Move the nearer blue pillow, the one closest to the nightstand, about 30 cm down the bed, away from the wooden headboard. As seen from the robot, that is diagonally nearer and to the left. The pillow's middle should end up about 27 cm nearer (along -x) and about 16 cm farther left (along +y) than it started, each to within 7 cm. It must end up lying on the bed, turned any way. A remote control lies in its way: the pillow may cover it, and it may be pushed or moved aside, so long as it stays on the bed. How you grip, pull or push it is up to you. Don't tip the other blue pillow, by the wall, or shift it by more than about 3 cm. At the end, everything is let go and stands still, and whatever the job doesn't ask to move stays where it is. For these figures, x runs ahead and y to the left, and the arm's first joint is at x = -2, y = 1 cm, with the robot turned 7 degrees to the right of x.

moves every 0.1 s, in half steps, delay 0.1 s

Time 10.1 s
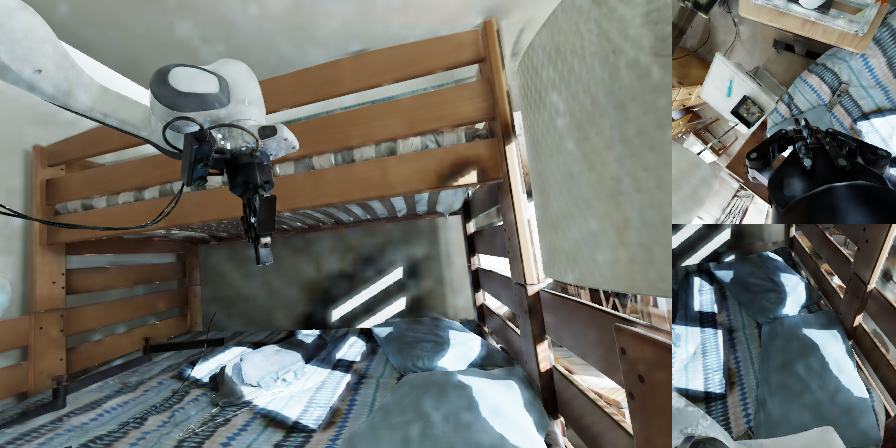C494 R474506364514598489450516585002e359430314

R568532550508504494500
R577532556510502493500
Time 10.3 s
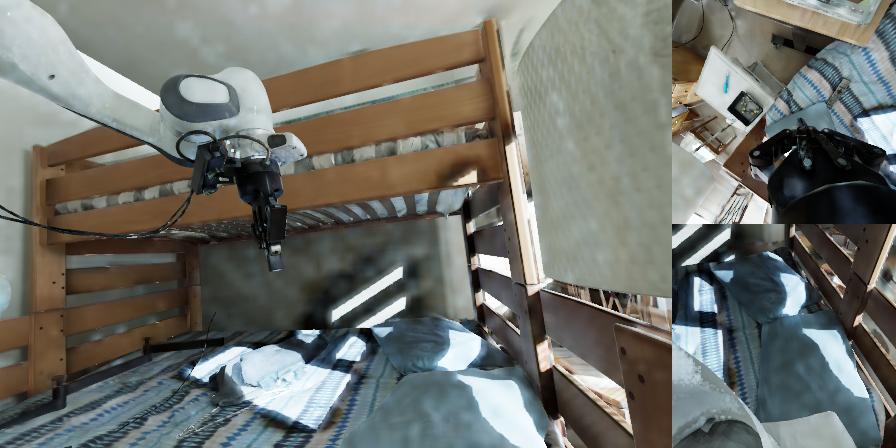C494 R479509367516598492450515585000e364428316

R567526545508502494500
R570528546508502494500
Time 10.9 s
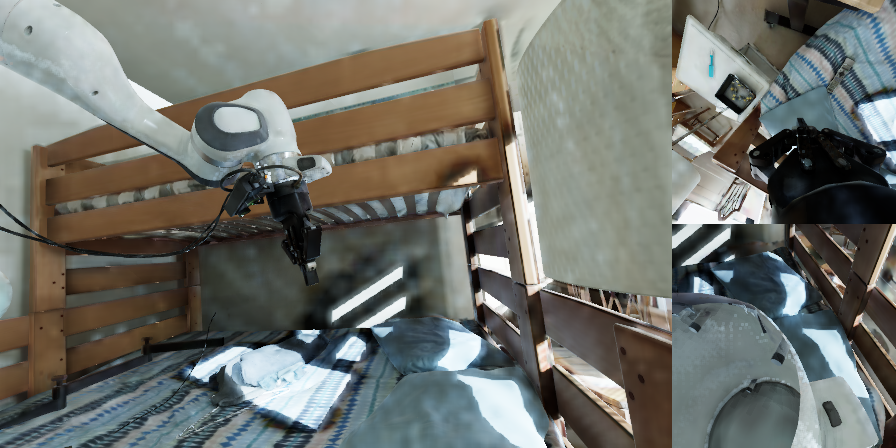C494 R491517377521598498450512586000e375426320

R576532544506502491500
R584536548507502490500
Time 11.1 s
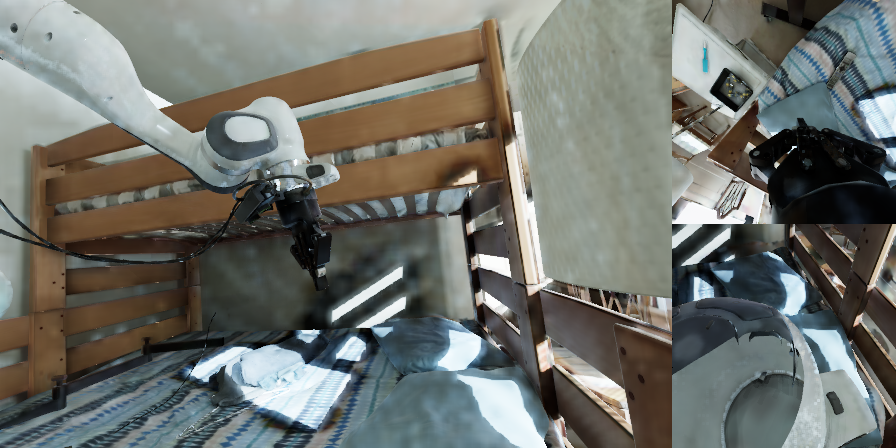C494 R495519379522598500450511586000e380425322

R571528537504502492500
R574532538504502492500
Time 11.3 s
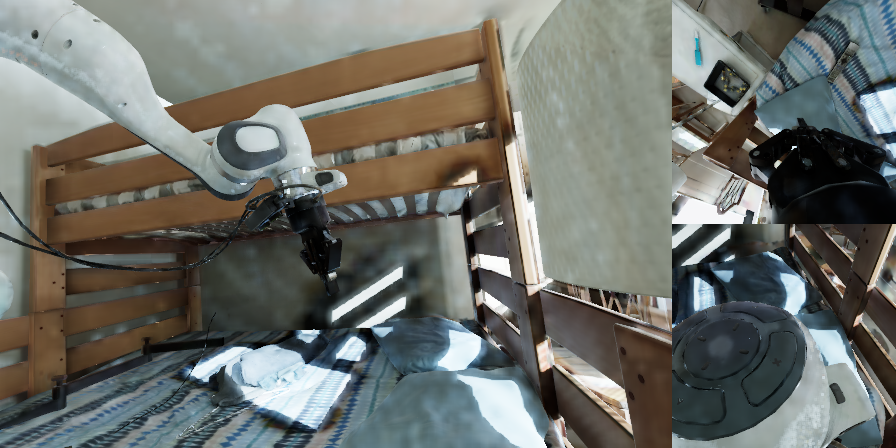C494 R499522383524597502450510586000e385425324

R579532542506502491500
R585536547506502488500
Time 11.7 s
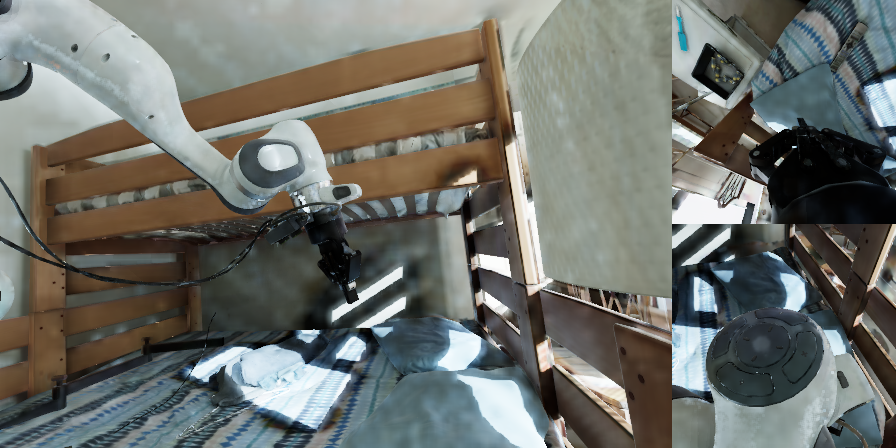C494 R508528388528596506451509587000e394426327

R579536544506500491500
R587540549507500490500
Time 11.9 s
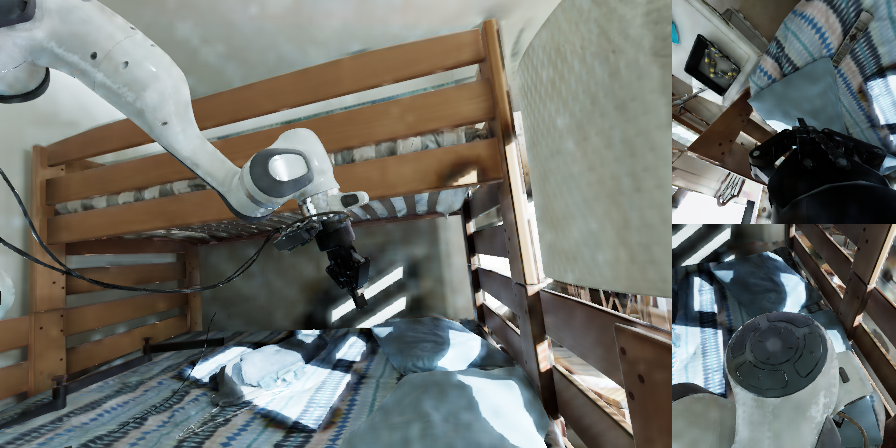C494 R512531391529595507451509587000e400427328

R574534541507500493500
R575538542507502493500
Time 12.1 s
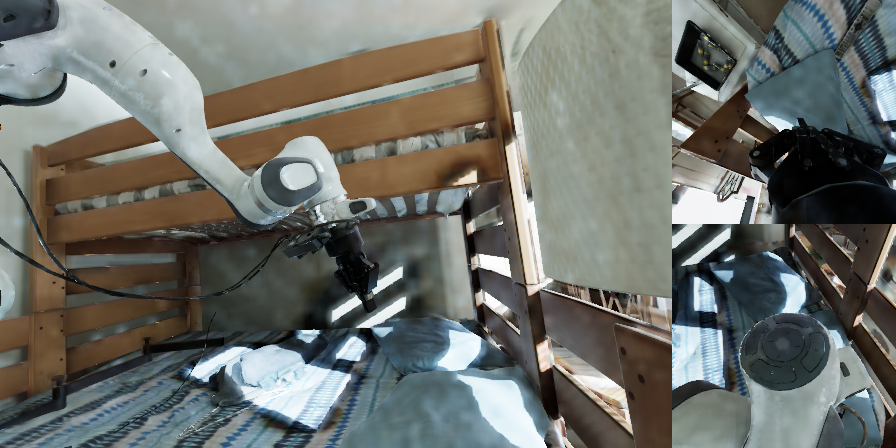C494 R518535395531594510450508586000e406429330

R579538544507502490500
R584542548507502490500
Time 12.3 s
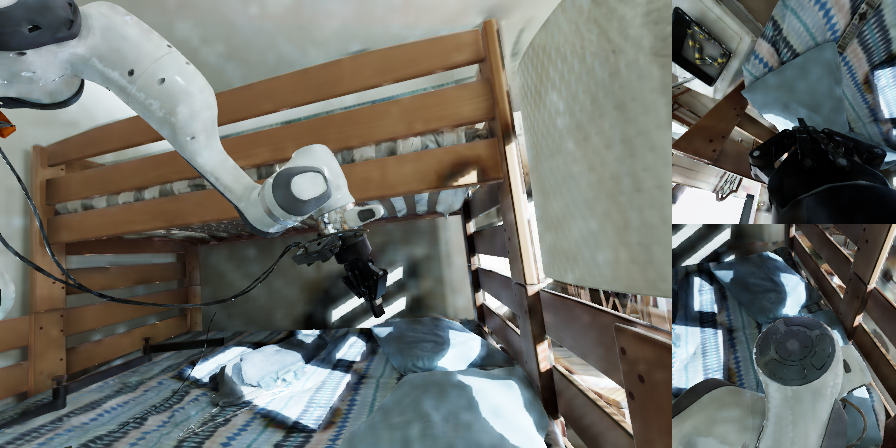C494 R521537397533594511451507587000e410430331

R572536539507500493500
R575540540507500493500
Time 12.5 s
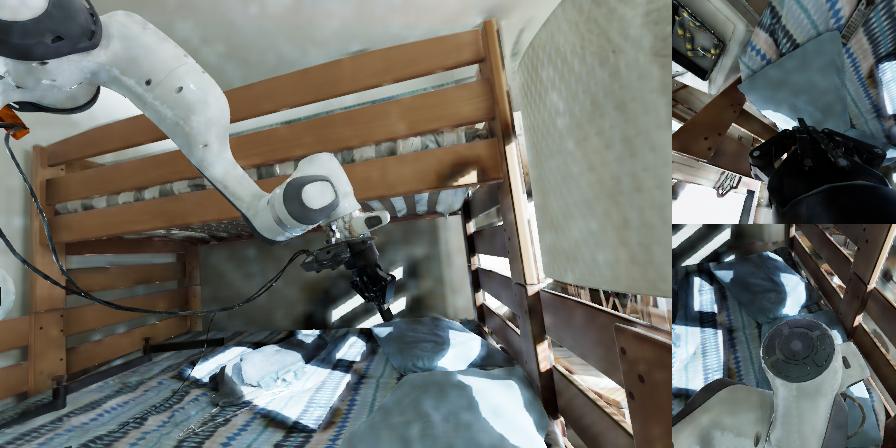C494 R525540400535593513450507587000e415432332

R579542542507500490500
R586546544509502489500
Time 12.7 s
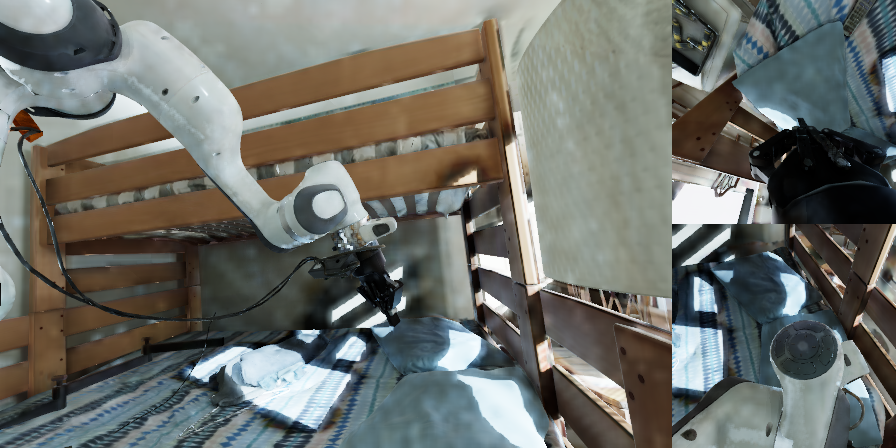C494 R531544403537592515450506586000e421435334

R572540539507502490500
R574544541507500490500
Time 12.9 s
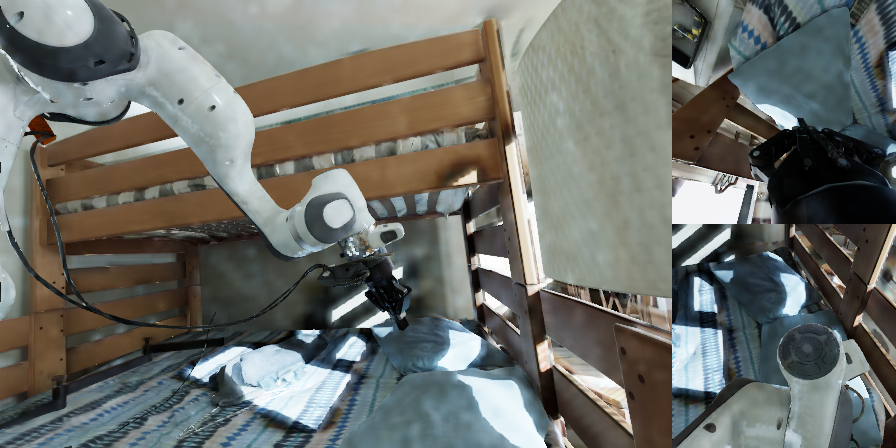C494 R534547405538591517450505587000e424437335

R576546544507500490500
R582550549507500490500
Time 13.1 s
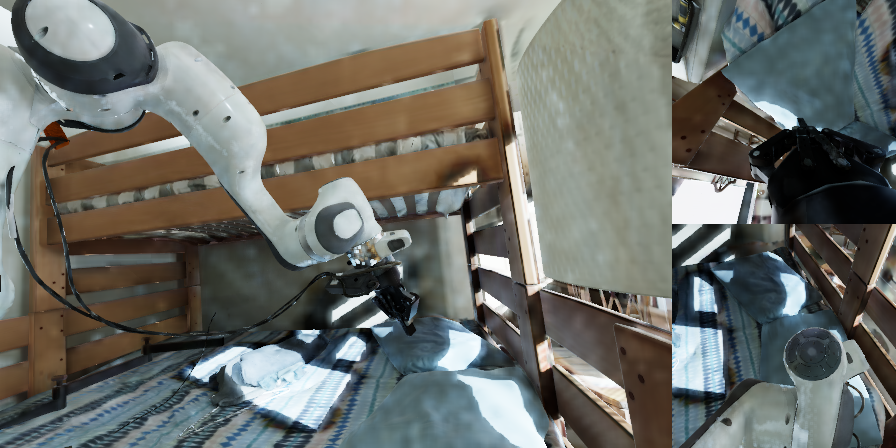C494 R538550408540590518450504587000e429440337

R570542543506500491500
R573546543507500490500
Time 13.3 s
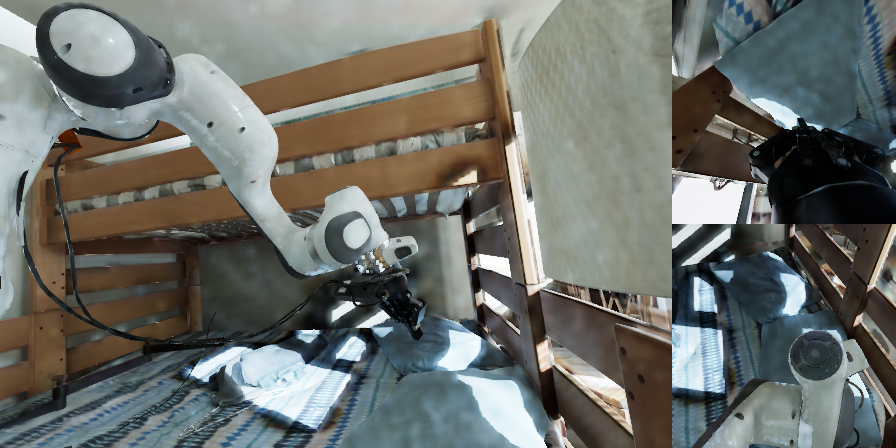C494 R542554410541589520450504586000e433443339

R574548545507500490500
R581554548509500489500
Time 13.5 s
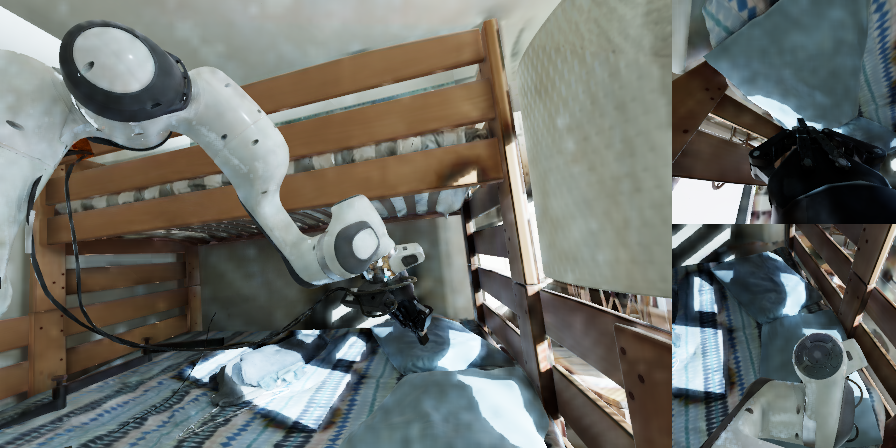C494 R546557413542588522450503586000e437447341

R570546539507500490500
R571550540507500490500
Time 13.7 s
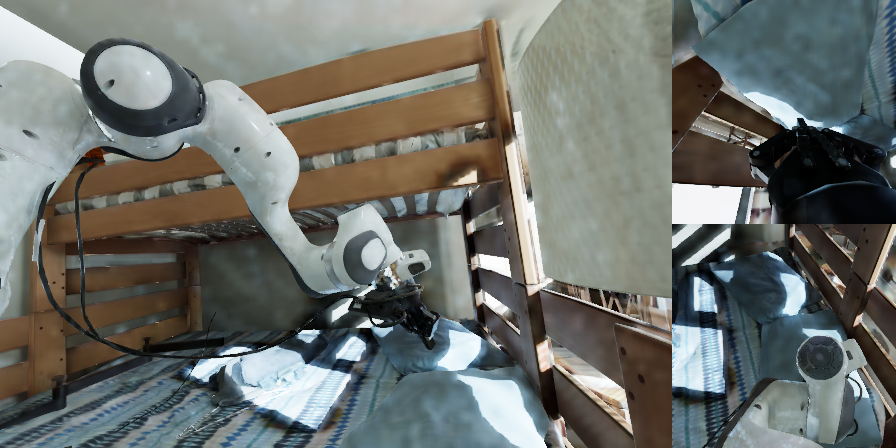C494 R550561416544587524449502586000e441451342

R574554541506500488500
R578558547508500487500
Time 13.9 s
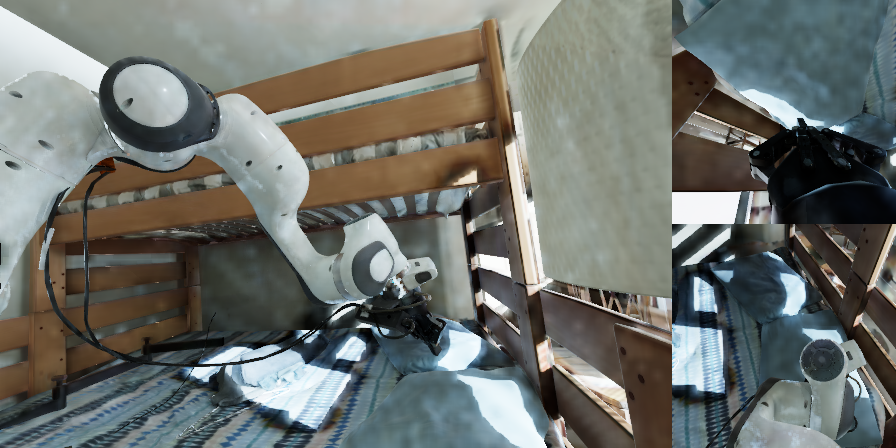C494 R554565418545586526449501586000e444456344

R568548540506500488500
R568556540507500490500
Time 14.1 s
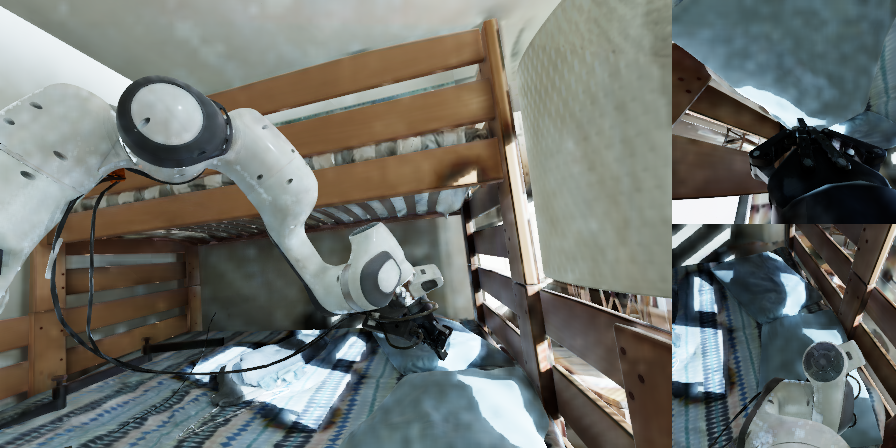C494 R558569421547584527449501586000e447461346

R570558539507500490500
R575564542508500487500
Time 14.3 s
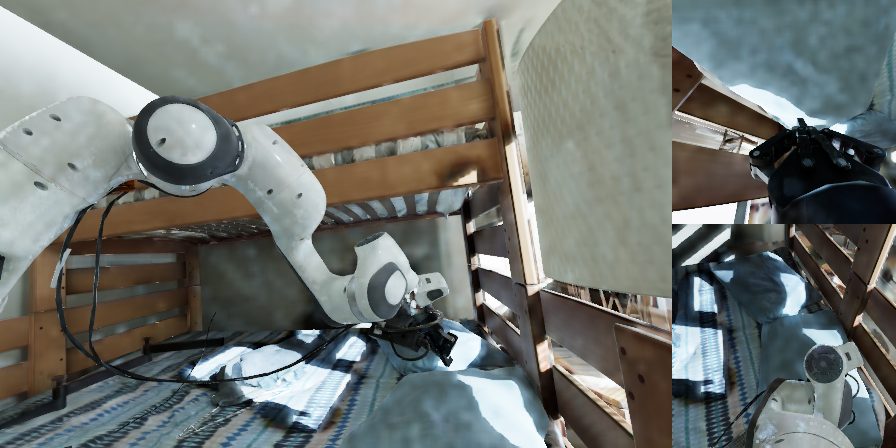C494 R561573423548583529449500586000e450466348

R565554535506500488500
R563562536503500490500
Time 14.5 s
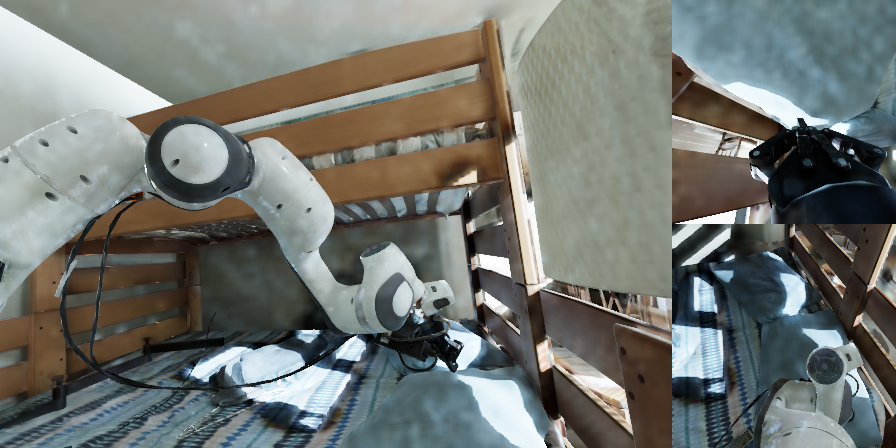C494 R564578425549582530449499586000e453472349

R561566537503500493500
R567572538501500494500
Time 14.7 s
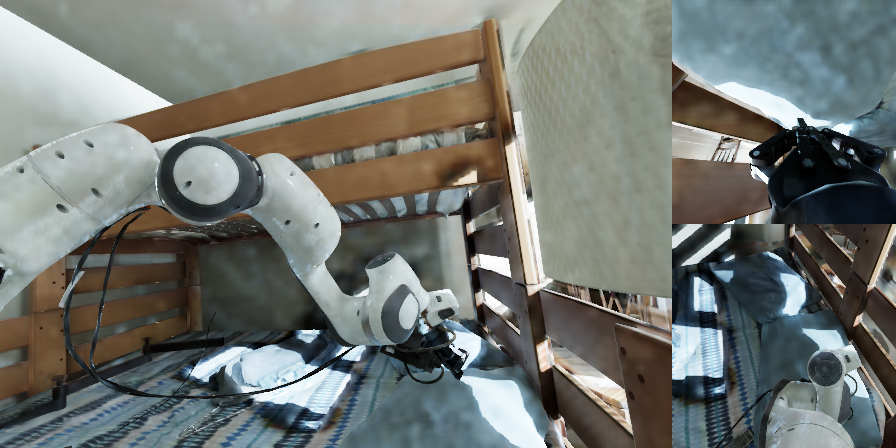C494 R567583427550581531449499586000e455478351

R558560532
R551562527
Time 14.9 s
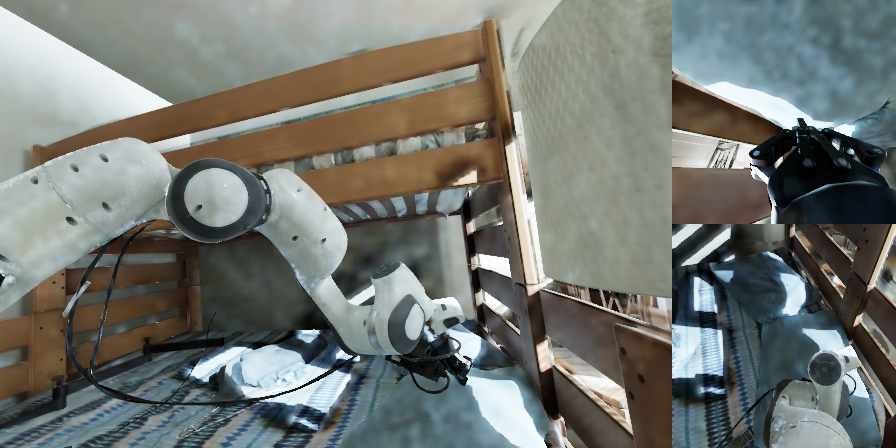C494 R570588429551580531450498586000e456484352

R545556525
R540550521
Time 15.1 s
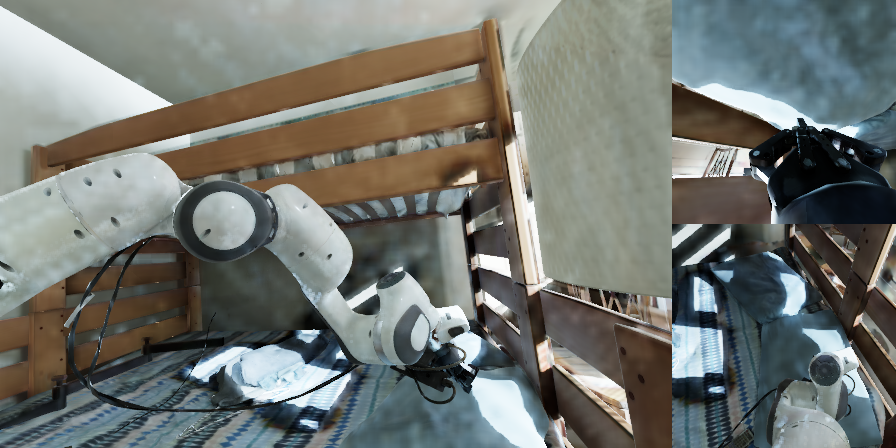C494 R573593430551580531450499586000e458492354

R536544519
R530534518
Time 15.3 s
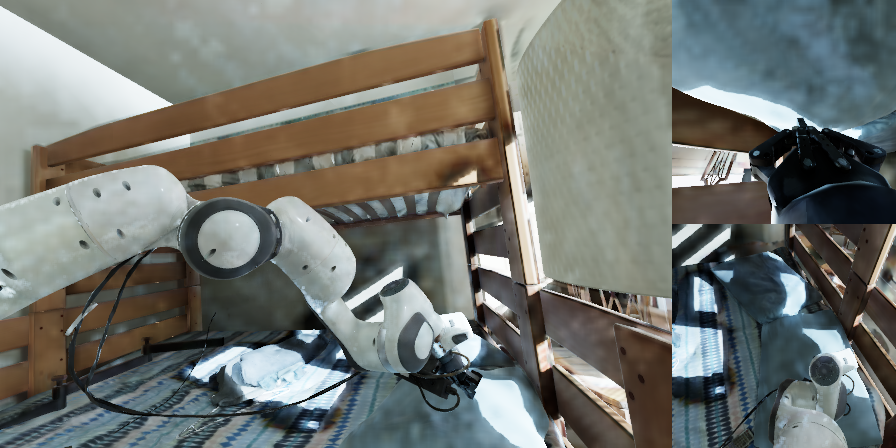C494 R574596431551580531450499586000e458496354

R525530514
R521524512
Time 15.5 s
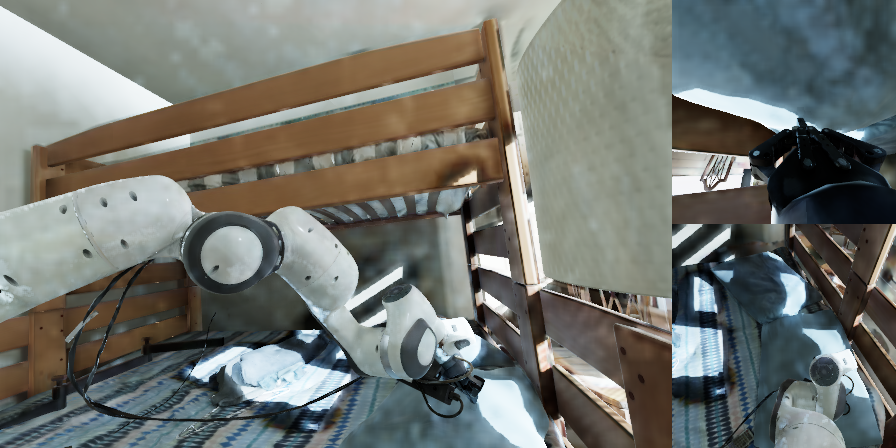C494 R576599432552580531450499586000e459500355

R517522510
R516520508
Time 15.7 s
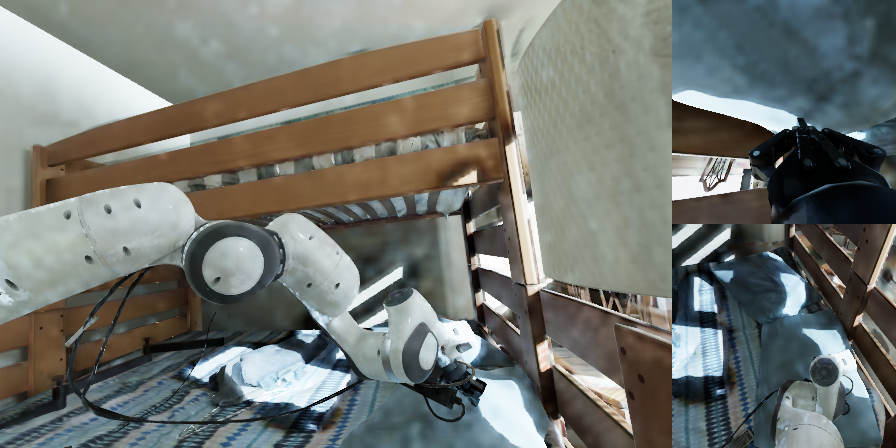C494 R576600432552580531450499586000e459502355

R514520509
R513526508
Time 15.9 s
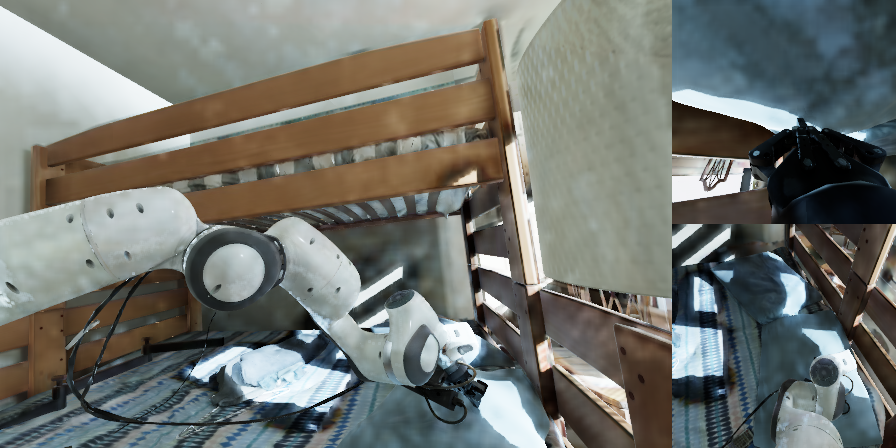C494 R577600433552579531450499586000e459503355

R509524506
R505524506
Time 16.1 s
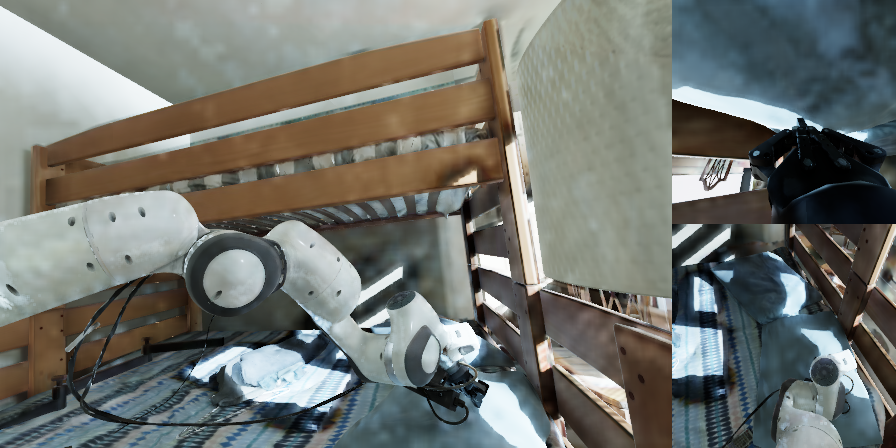C494 R578600433553579531450499586000e459505355

R502522503
R500522503
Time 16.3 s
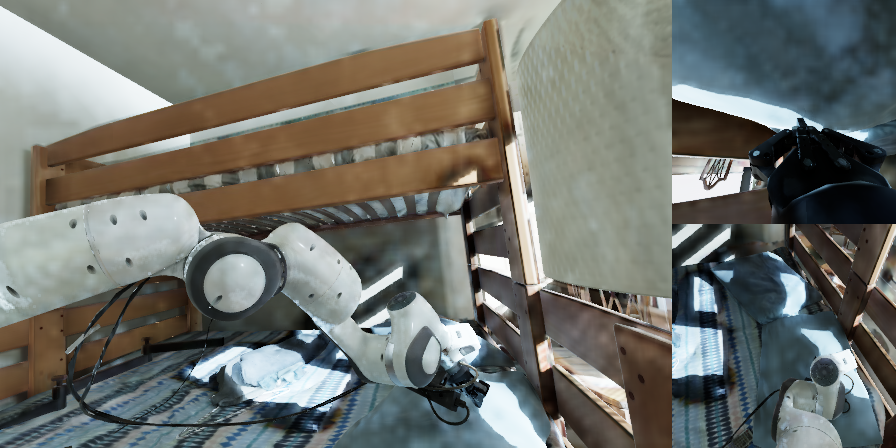C494 R578601433553579531450499586000e459506355

R498522501
R498522501
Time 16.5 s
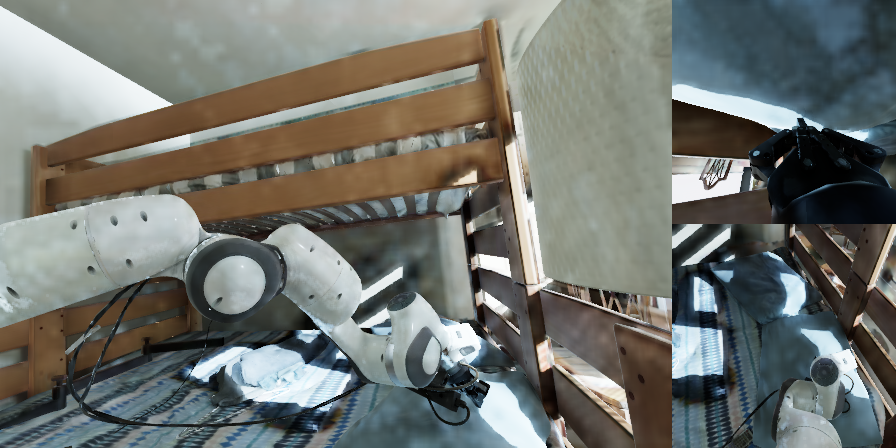C494 R578601433553579531449500586000e459506355

R498520501
R497518500
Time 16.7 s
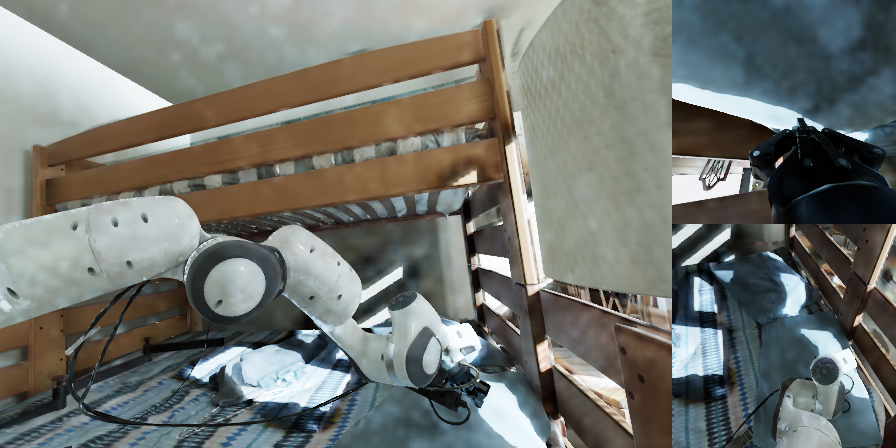C494 R579601433552579531449500586000e459507355

R496518501
R494518499
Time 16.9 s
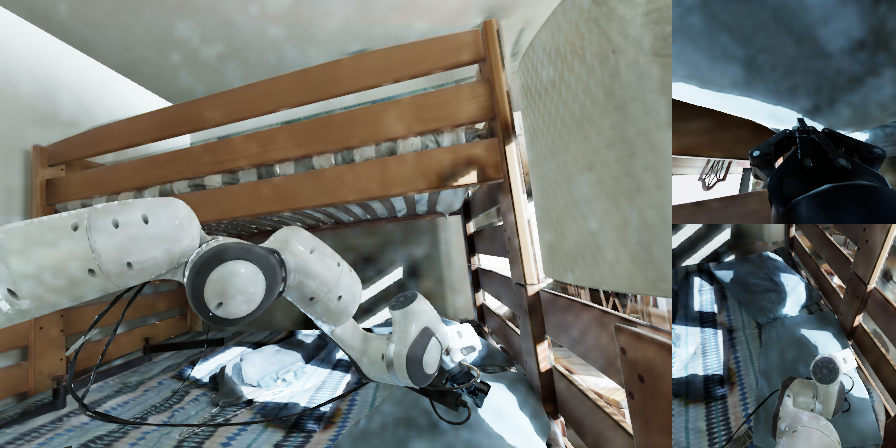C494 R579601433552579531449500586000e459507355

R494518499
R494516499
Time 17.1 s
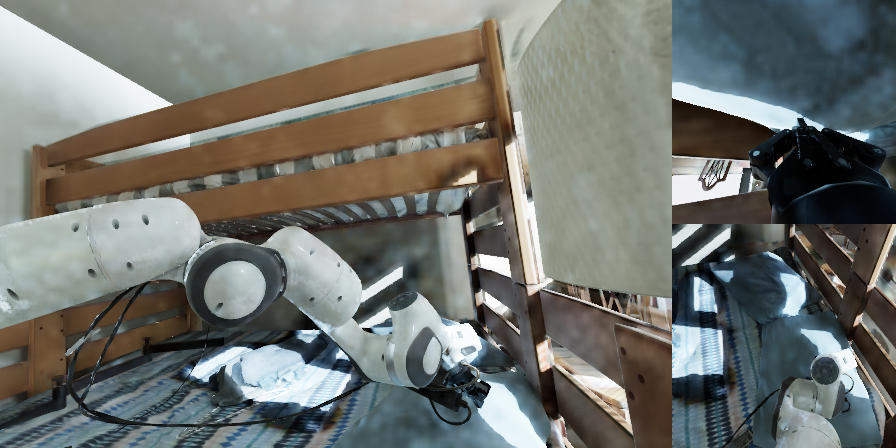C494 R579601434552579531449500586000e459507355

R494516499
R494516499
R494516499
R494516499
R494516499
R486544491
R480572482498498504500
R480572482
R463570470496498505500
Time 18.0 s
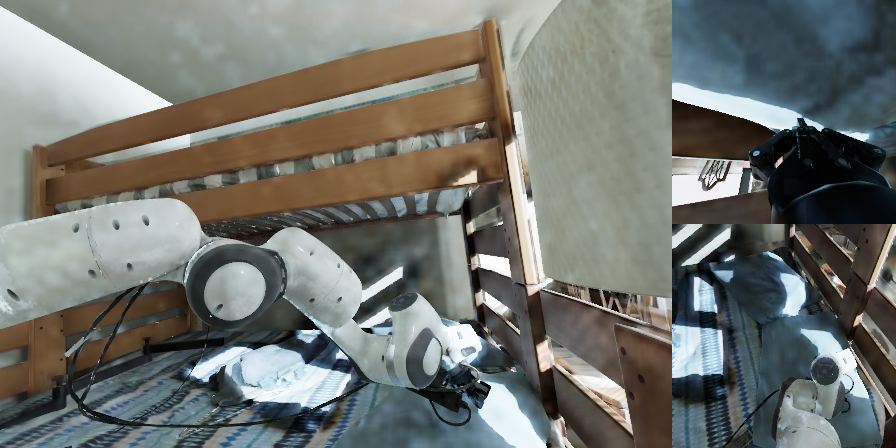C494 R579602434553579531449500586000e459508355

R448568459495498506500
R428568444494498509500
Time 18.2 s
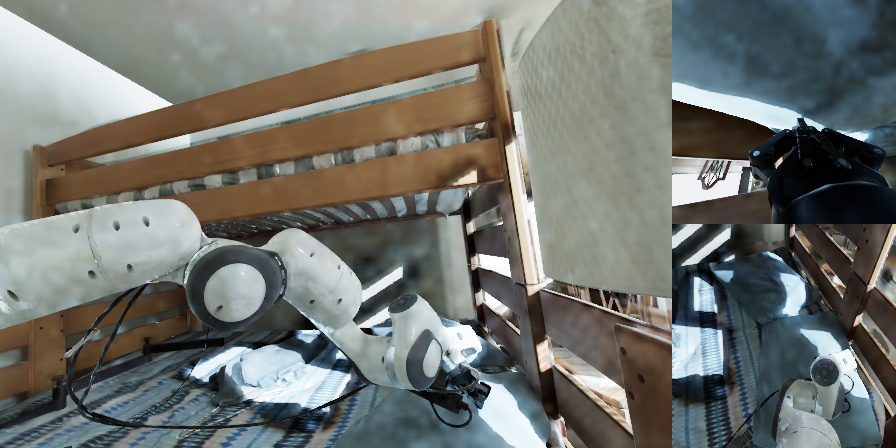C494 R579602434554578533448500586000e459508355

R408568431491498514500
R393570417487498519500
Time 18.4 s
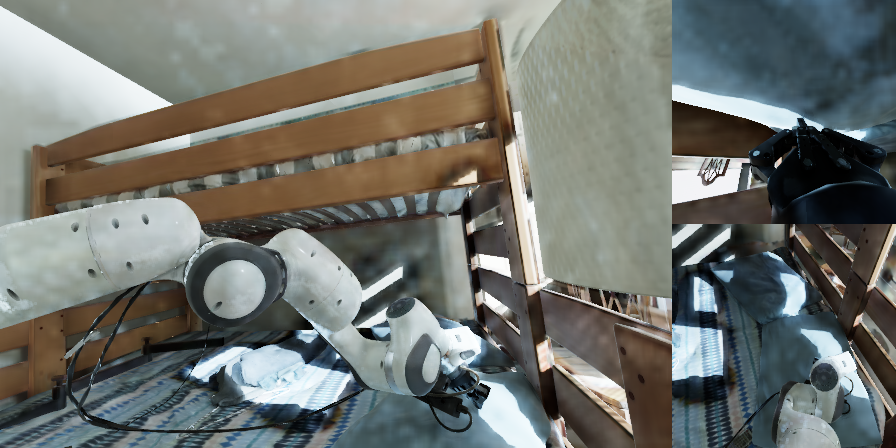C494 R578601433555576535447500585000e459505355

R402570418485500521500
R396570407484502522500
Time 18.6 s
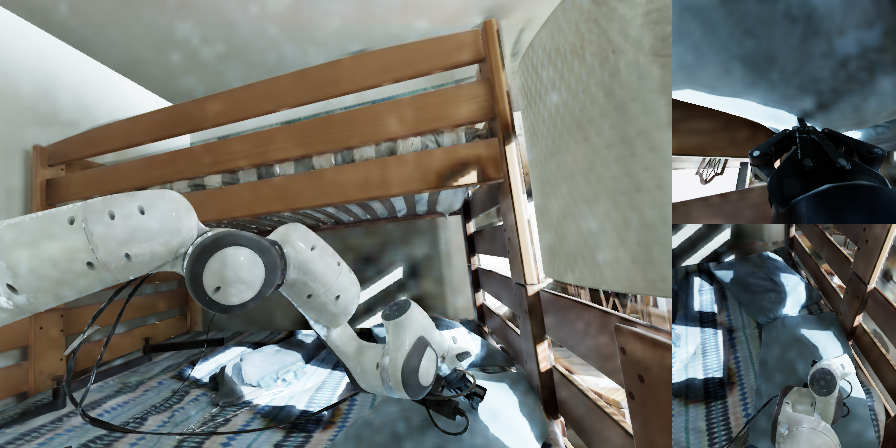C494 R574602432554576535446499584000e459502355

R410570412485502521500
R403568402485502521500
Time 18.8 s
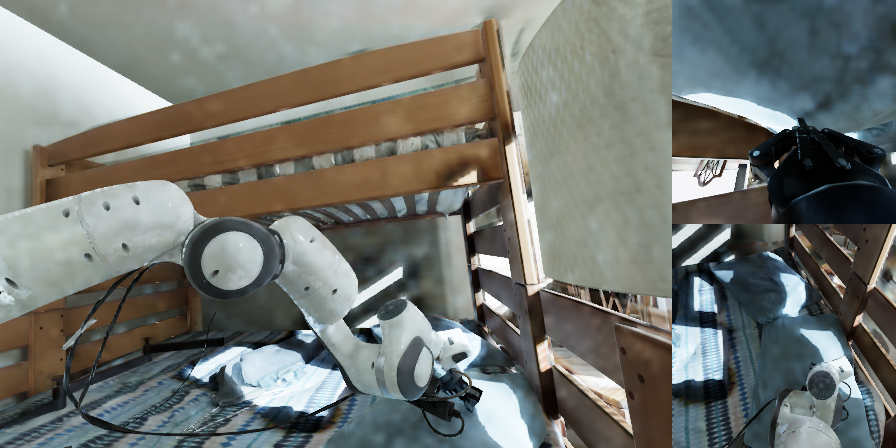C494 R570602430553577535445499584000e458497354

R415568409484504519500
R403568400484504519500
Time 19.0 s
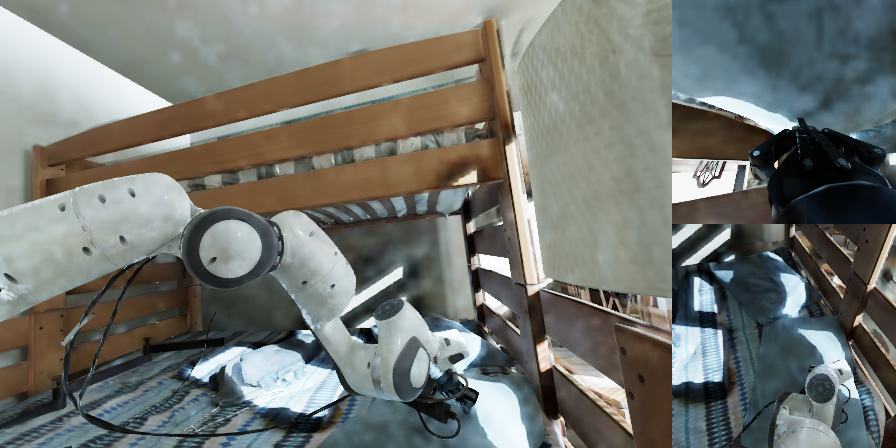C494 R568602429552578535445499583000e458495354

R415568406484504519500
R399568400482504520500
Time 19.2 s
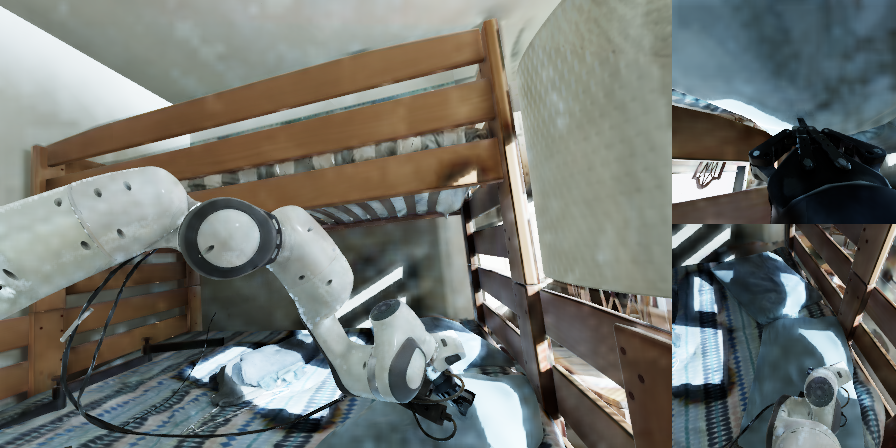C494 R566602428552578535444499583000e458492354

R411568407484504519500
R396566403482502520500
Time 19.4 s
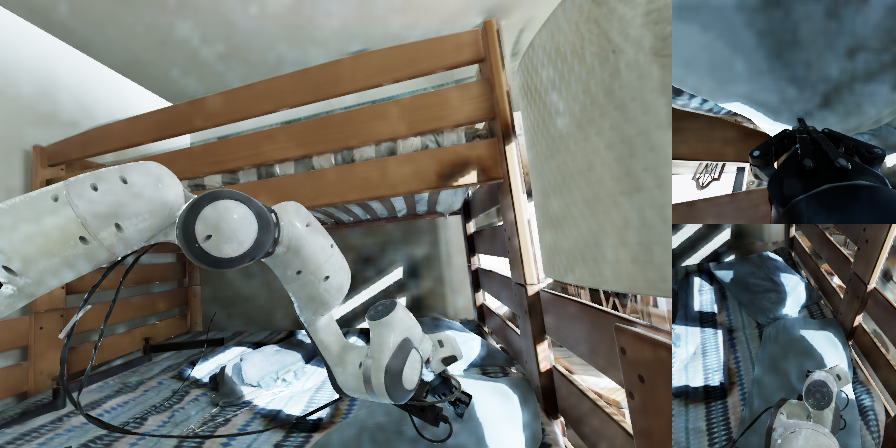C494 R563602427551579535444499583000e457490354

R407564409484504519500
R389562417482502520500
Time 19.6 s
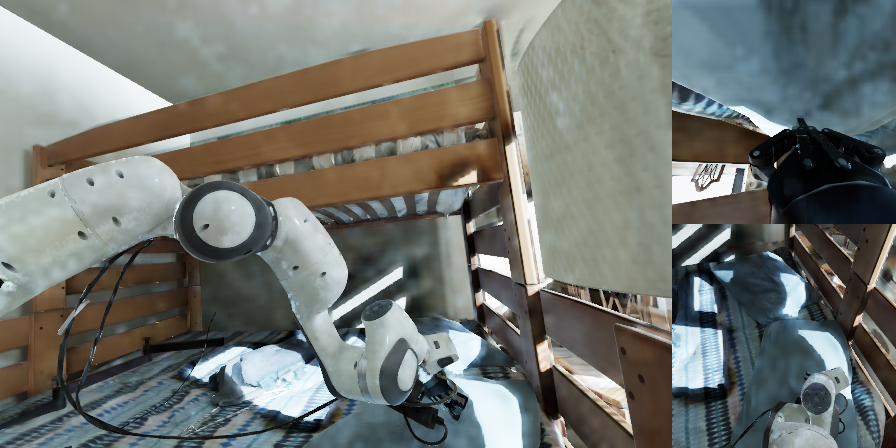C494 R559602425550580535444499583000e456487354

R372560425482502520500
R383560429484502519500
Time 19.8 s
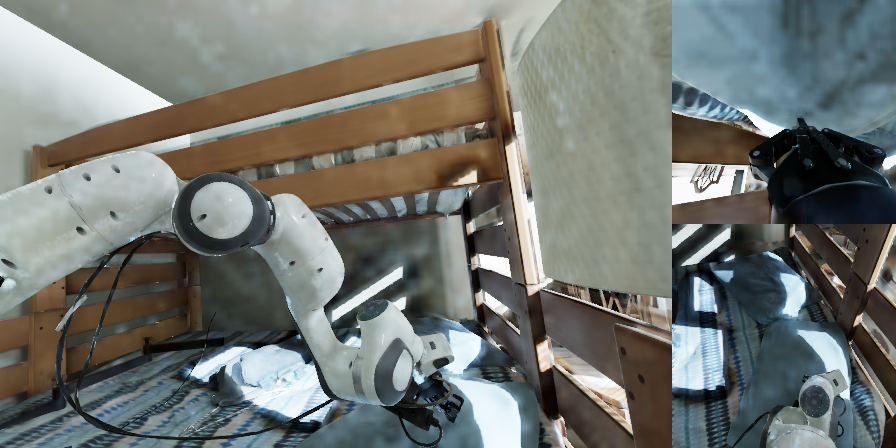C494 R555602424549580534443500582000e455484355

R372558442484502522500
R358558457484502522500
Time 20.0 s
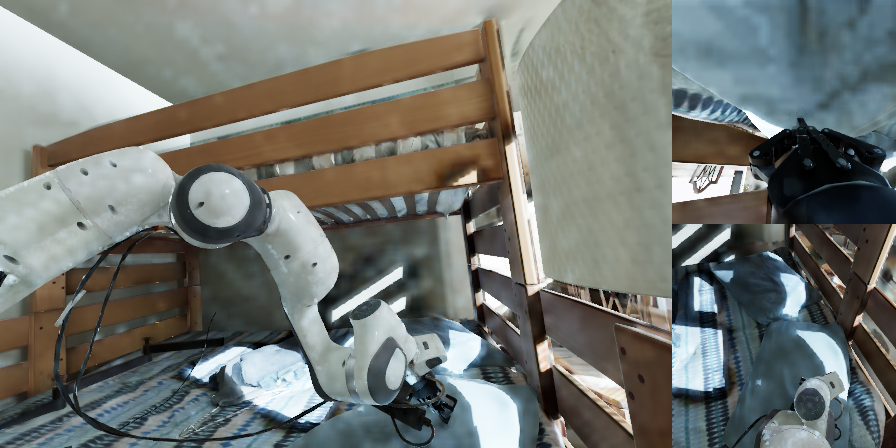C494 R551603424548581533443500582000e454481356

R372556456485502521500
R390552456487502519500
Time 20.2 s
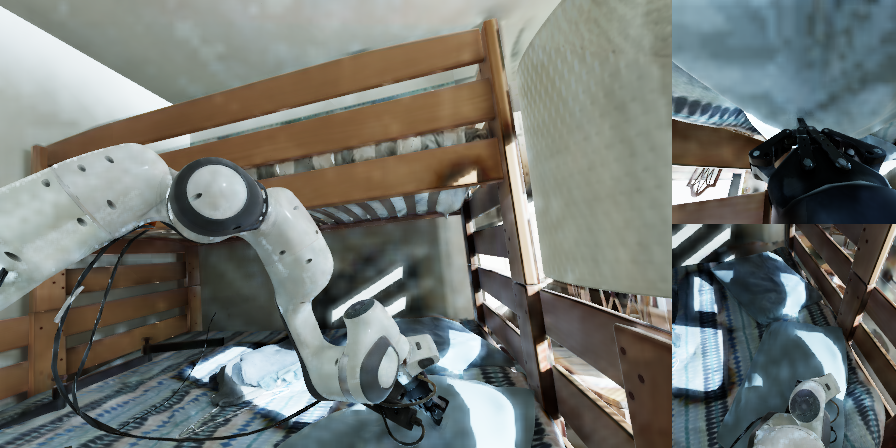C494 R546603425546583532442501582000e452479358

R383552464487502519500
R371554472487502519500
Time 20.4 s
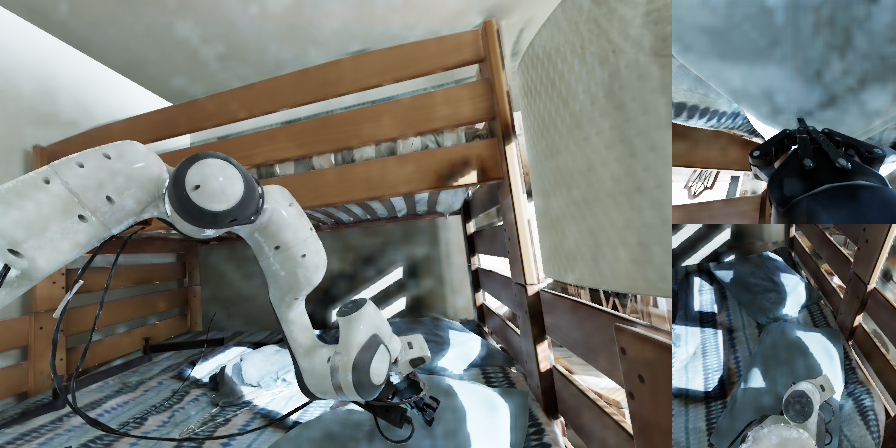C494 R544603425546583532442501581000e451478359

R372554476488502518500
R360558483488502518500
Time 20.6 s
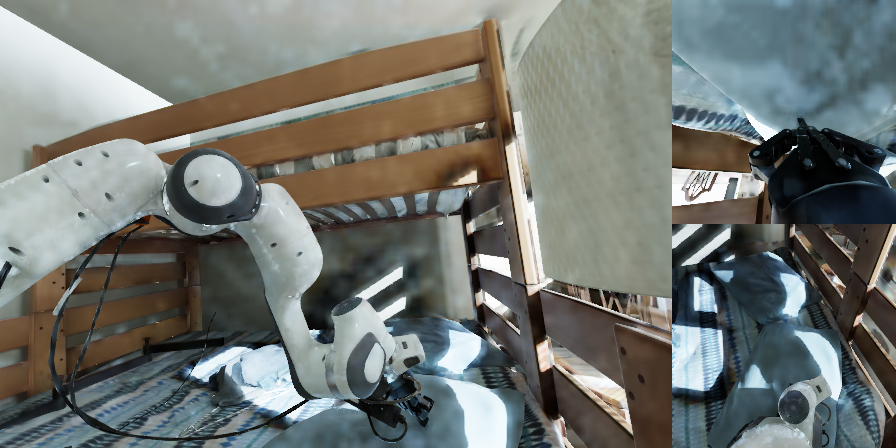C494 R539604426544584531441501581000e449476361

R352562486488502521500
R372560479488502518500
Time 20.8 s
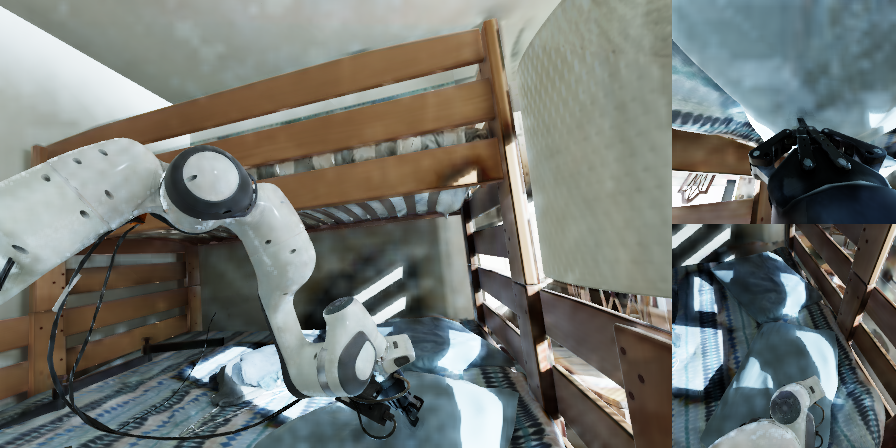C494 R534604428543585530440502580000e446474363

R385560474490504517500
R378562474488504518500
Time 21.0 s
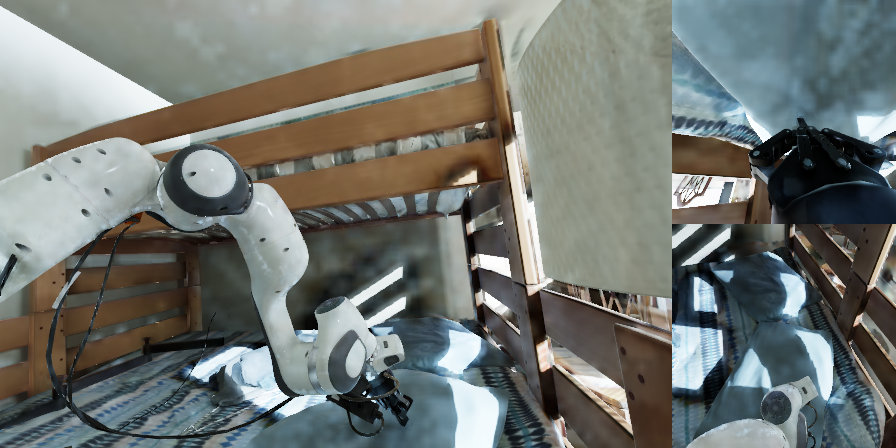C494 R530605430542586530440502580000e444473365

R364564479488502518500
R372564476488502518500
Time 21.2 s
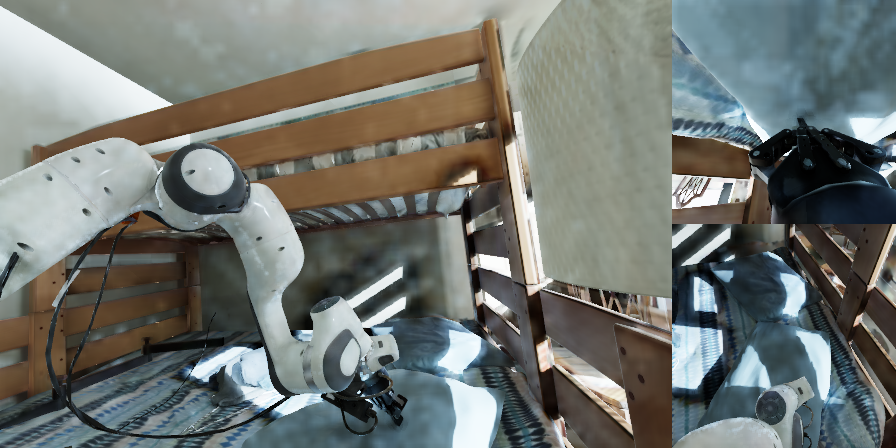C494 R526605431542586530440502580000e442472367

R378564474490502520500
R371568475490502520500
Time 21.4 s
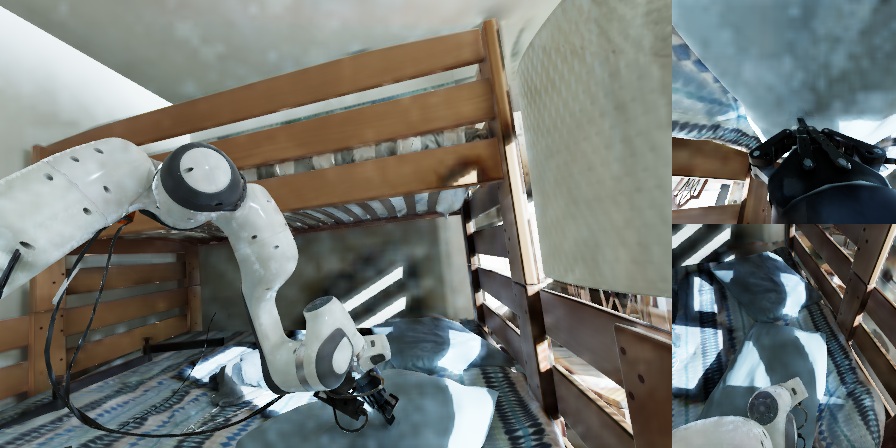C494 R522605433541586529439502579000e440471369

R358572477488502521500
R367570472488504518500
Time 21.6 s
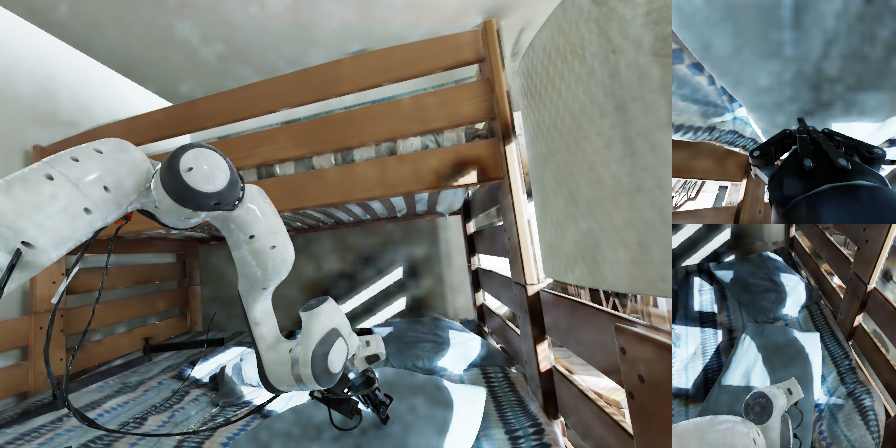C494 R519605434540587530438501579000e438470370

R375570469488504518500
R371574472487504519500
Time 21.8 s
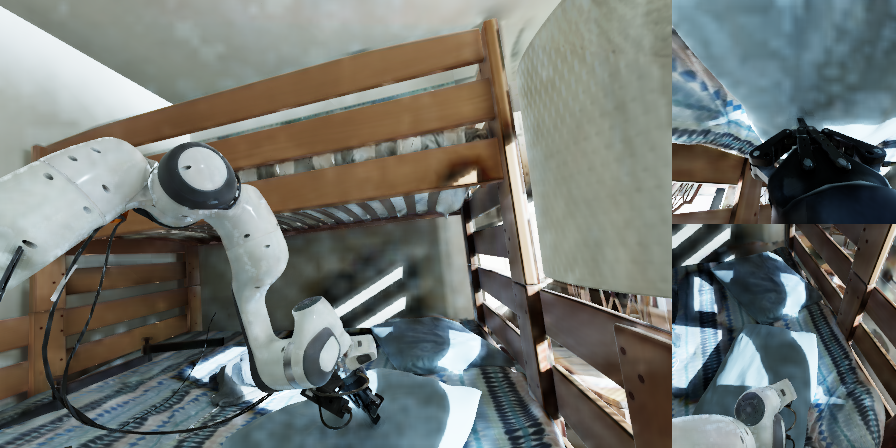C494 R513606436538588529438501578000e436469372

R363578473487502519500
R376576468487502519500
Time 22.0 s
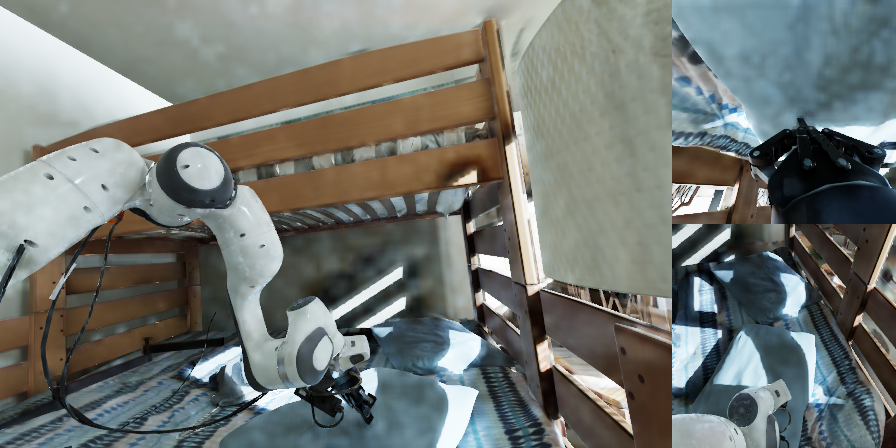C494 R508606438537588529437501578000e433468374

R382578466486504518500
R373578471486504518500
